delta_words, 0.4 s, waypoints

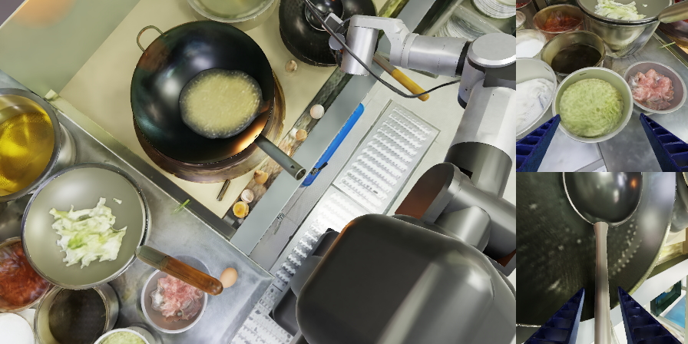R 289 922 588, 16 80 57, 57 -55 61, 45. L -273 807 -314, -42 59 69, 85 0 52, 103. Camera 981, 0 98 21, 100 0 0

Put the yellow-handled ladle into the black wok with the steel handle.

R right 3 down 8 away 7 tipaway 0 close 45
